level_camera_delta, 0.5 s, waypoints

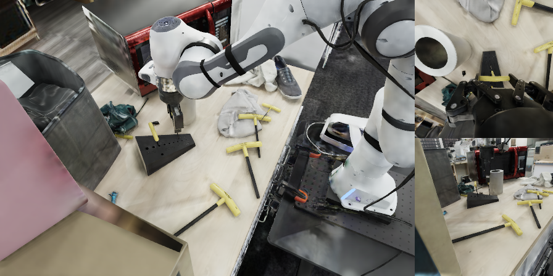R -105 692 612, -3 100 0, 32 1 -95, 79. Camera 824, 0 79 62, 100 0 0

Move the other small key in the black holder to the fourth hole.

R468493483498494500490
